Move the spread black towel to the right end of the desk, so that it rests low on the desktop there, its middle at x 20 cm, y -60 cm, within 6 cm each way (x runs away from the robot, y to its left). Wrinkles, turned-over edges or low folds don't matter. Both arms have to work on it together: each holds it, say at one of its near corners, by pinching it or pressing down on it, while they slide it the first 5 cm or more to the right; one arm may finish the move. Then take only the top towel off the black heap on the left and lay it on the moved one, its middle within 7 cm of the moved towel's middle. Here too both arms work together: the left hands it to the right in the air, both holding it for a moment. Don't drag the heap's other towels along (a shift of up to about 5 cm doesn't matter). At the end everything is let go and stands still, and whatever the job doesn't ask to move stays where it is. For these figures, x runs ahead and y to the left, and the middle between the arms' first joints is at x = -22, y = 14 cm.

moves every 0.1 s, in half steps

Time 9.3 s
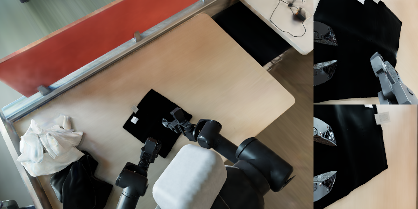C569 R508780341456571556579500562055e604712260 L493779305524571567594500466033e453714186

R520502514 L520502514
R528502519 L525502517
R529504517 L526504515
R531504518 L526504515
R531504518 L526504515
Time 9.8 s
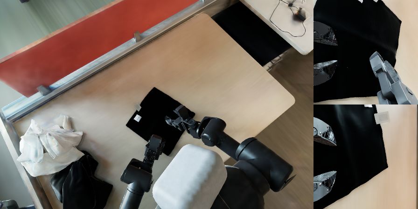C569 R513780345456570556579501562055e607711261 L499779310524570567594500466033e456716190

R531504518 L526504515
R521504512 L516504509
R521504512 L516504509
R524504514 L519504511
R531504518 L524504514
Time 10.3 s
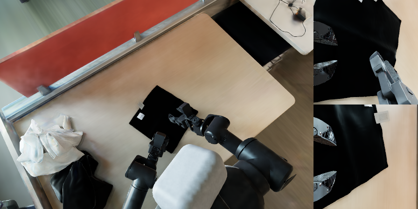C569 R518780348456570556579500562055e609710262 L503779313524570567594500466033e460717194

R531504518 L524504514
R531504518 L524504514
R531506518 L526504515
R532506516 L526504515
R522504510 L517504507
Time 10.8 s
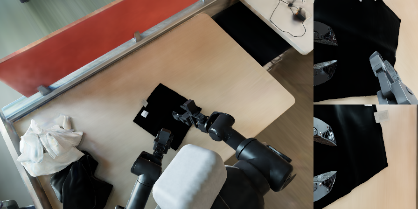C569 R524780353456570556579500562055e613708263 L510779317524570567594500466033e464718199

R522504510501502498500 L503494502e489498507
R527504513500504500500 L497484501499498497500e484496504
R534506517 L495476504
R534506517501504498500 L496470507
R534506517501506498500 L495468509502498497500
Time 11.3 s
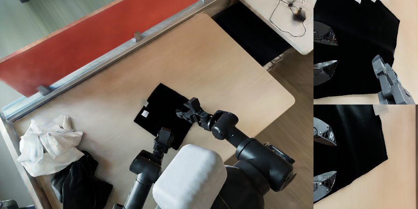C569 R529780356457570557580501560055e614707263 L510776317525571566594498467033e462717200

R532506516 L497466510
R532506516499504497500 L495468509502498497500
R530506515499506497500 L498470508
R529506514 L491474504502498497507e483496502
R530506515499504497500 L486474501500498496507e478494499
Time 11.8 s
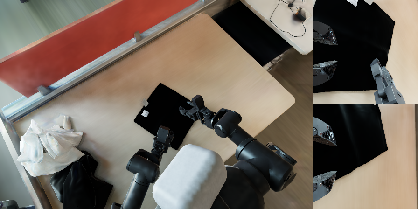C569 R535780360459570559582501557055e616706263 L509770317527570566594495467035e461717200

R533506515501506498500 L474478501501498498506
R533506515 L477476500
R533506515498504499500 L480476498502498497500
R534506517499506497500 L483476497
R534504517499506497500 L481478496500498496500
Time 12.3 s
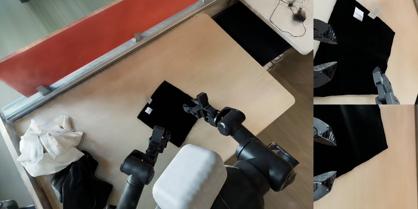C569 R542780364462570561585500553055e617705263 L504765316528569567595493468039e457716199

R529504514 L484480495
R529506514501504498500 L480482498502498497510
R530506515 L481486493500498496510
R530506515498504499500 L476486493499498497508
R534504517499506497500 L476484493502498497500e478492490
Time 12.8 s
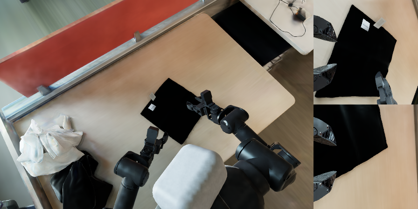C569 R548780368464570562587501550055e618704263 L500761314529569566595489469048e455715197

R534504517499506497500 L476484493e478492487
R532504516 L471486495501498498500
R532506516499504497500 L475484495
R529504514501506498500 L478486494499498497500
R529504514 L479488492500498496510
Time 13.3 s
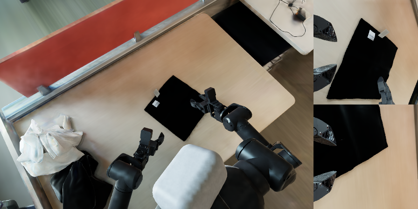C569 R553780372466570563588500547055e618704264 L494759312530568567595487470048e451714194

R530504515500504500500 L478486494502498497510
R532506516498506499500 L475486492501498498508
R532506516499506497500 L479484492500498496500
R532504516 L476486493
R533504515499504497500 L476486493
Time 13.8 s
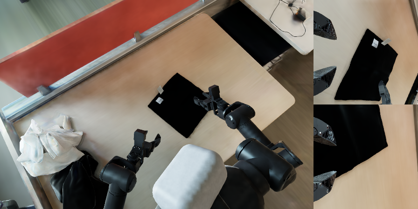C569 R560780376469570564590500544055e619704265 L488755310531567567595484471058e448712191

R532504516498506499500 L477486491499500497500
R529506514 L479488492500498496500
R529504514501504498500 L475488495502498497510
R530504515501506498500 L479486492502498497510
R532504516 L476486493501498498508
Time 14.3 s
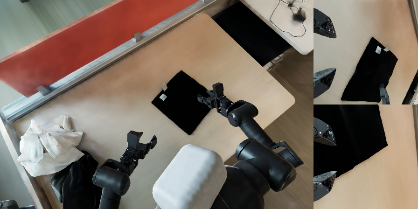C569 R566780380471570566592501540055e619703266 L483753307533567567594482472065e445710188

R532506516498504499500 L477486491499498497500
R532506516499506497500 L476486493500498496500
R530504515499506497500 L476484493
R530504515 L475486492501498498500
R529504514498504499500 L479486492499498497500
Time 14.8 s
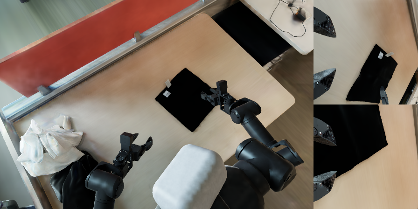C569 R572780384473570566593501537055e619703268 L478750305534566567594479473067e442709185

R529504514500506500500 L479488492500500496510
R529506514 L478486494502500497510
R530506515499504497500 L475488492501498498508
R533504515499506497500 L476486493
R533504515499506497500 L476486493499498497500
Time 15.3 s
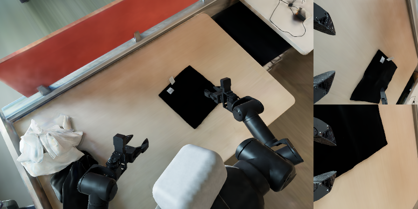C569 R578780388476570567594501533055e619703270 L473747303535565567593477473076e440707183

R532506516498506499500 L476486493500498496500
R530506515 L476486493
R528504512499504497500 L477490491501498498500
R530504513499504497500 L479488492499498497506
R530504515500504500500 L478486494500498496506
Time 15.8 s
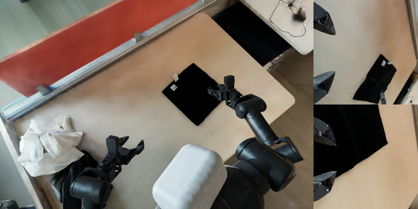C569 R584780392478570568595501530055e619702272 L468745301537565567593473474077e438705180

R532504516500506500500 L475484495502498497505
R530506515499506497500 L473488491
R530506515 L475488492499498497500
R533504515498504499500 L476486493
R533504515498506499500 L473486494501498498500
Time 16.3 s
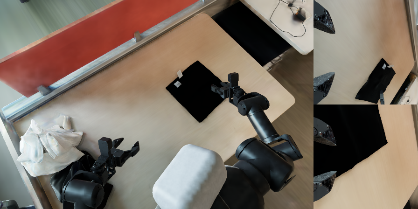C569 R590780396481570569596501526055e619702275 L462742298538564567592471475081e435702178

R528506512 L476488493
R528506512501504498500 L476490493500498496500
R531504514501506498500 L479488492
R531506514498506499500 L473488494
R531506514 L476486493499498497500
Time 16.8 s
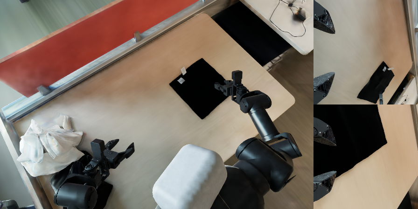C569 R597780401483570570597501522055e619701277 L457739296539563567592468476081e433699175

R531506514499504497500 L475486492
R531504514499506497500 L472486493502498497500
R531504514498506499500 L473486494
R528506512 L477492491499498497500
R527506513499504497500 L479490492
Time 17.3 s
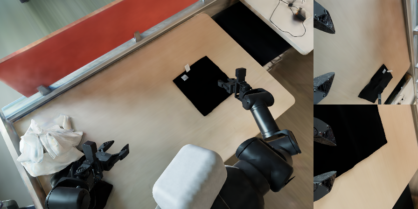C569 R603780405486570570598501519055e619701281 L451736294541562567591466477081e430696173

R530506513499506497500 L476488493499498497500
R530506513 L475488492500498496500
R531504514498504499500 L475488492
R531504514498506499500 L475488492499498497500
R531506514 L476486493
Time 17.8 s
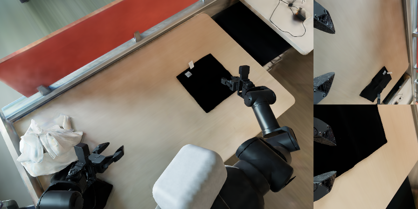C569 R609780409489570571599501515055e618700285 L446733291542561567590462478081e428694171

R530506513499504497500 L473486494501498498500
R528506512499504497500 L478486494502498497500
R526506511499504497500 L476488493
R528506512499504497500 L476488493499498497500
R530506513498504499500 L475488492
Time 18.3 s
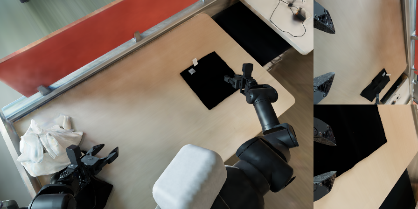C569 R615780413491570571599501511055e617699289 L440730289543560567589460479081e427691170

R529506514498506499500 L475486492501498498500
R530506513 L473486494502498497500
R528506512499504497500 L476488493
R530506513499504497500 L476488493499498497500
R526506511498504499500 L479488492
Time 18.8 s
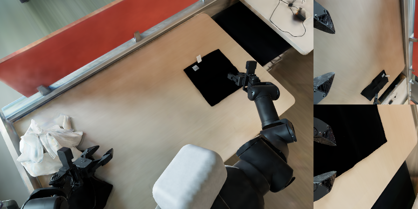C569 R622781417494570571600501507055e616697294 L435728287544559568588458480081e425688168

R524506510 L478488494501498498500
R523506509498504499500 L480488495
R521506508 L481492496499498497500
R518506506 L484492495
R518506506499502497500 L486492496
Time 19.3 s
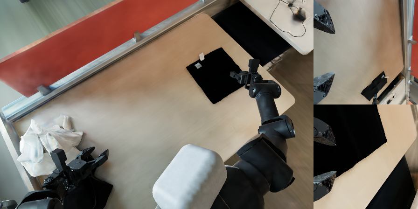C569 R626781420496570571600501505055e614696298 L431726285544559568588456481081e424686168

R517506503 L488492497501498498500
R515506502498502499500 L488492497
R515506502 L489494498
R512506503499502497500 L489494498
R511506502 L491494499
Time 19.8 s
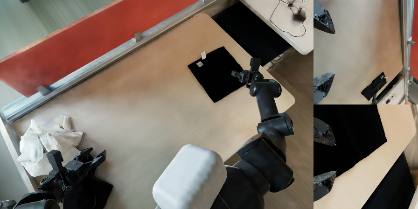C569 R629781421497570572600501503055e613695301 L429725284545558568587455481081e423685167

R512506500 L491494499501500498500
R512506500498502499500 L491494499
R512506500 L491496499
R510506499 L491496499
R510506499 L491494499
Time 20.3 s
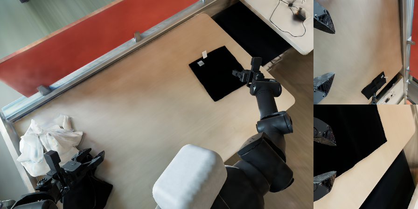C569 R630781422498570572600501502055e612694302 L427724284546558568587454481081e423684167

R510504499 L490494501
R510506499 L491496499501498498500
R512506500499502497500 L491496499
R512506500 L493496500
R510506499 L494494499
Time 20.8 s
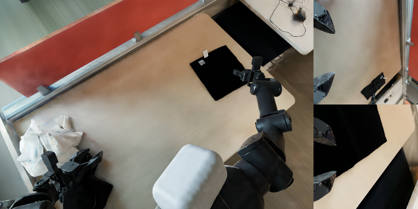C569 R632781424499569572600501501055e611693304 L426723283546557568586453482081e422683167

R510506499 L494494499
R508506498 L496496500
R505506496
R503504495
R503504495
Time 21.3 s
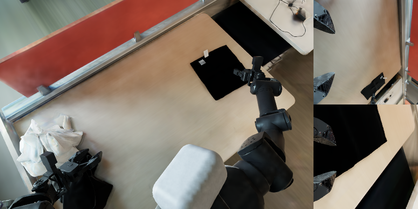C569 R632781424499570572600501501055e611693305 L425723283545557568587453482081e422683166

R503506495
R503506495
R503504495
R503504495
R503506495
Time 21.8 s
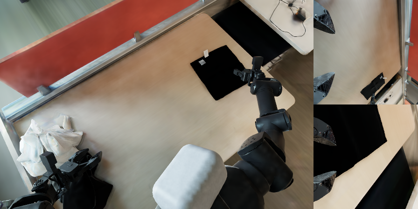C569 R632781424499570572600501501055e611693305 L425722283545557568587453482081e422682166

R502506497
R502504497
R502504497
R502504497
R509504496
R515504497
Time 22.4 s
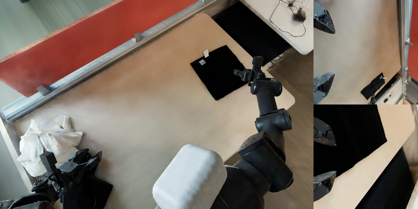C569 R633781424499569572600501501055e611692306 L425722283545557568587453482081e422682166

R518504497
R516506496
R516506496
R515506497
R514506496
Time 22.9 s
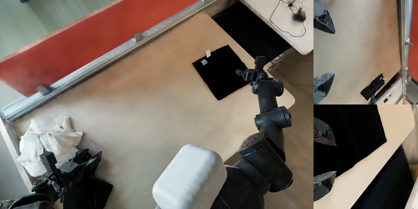C569 R636781424499569572600501501055e610691308 L425722283545557568587453482081e422682166

R512506495
R510506494
R510506494
R512506495
R512506495
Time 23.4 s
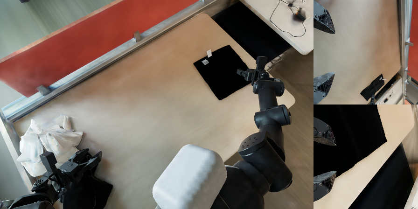C569 R638781424499569572600501501055e609689311 L425722283545557568587453482081e422682166

R510506494
R510506494
R513506494
R513506494
R512506495
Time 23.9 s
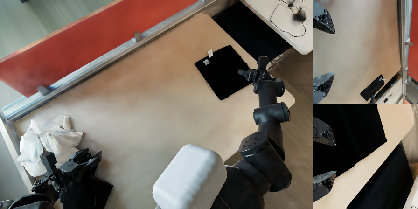C569 R640781424499569572600501501055e607687313 L425722283545557568587453482081e422682166

R510506494
R506506494
R505506496
R505506496
R505506496
R505506496
R505506496
R505506496
R505506496
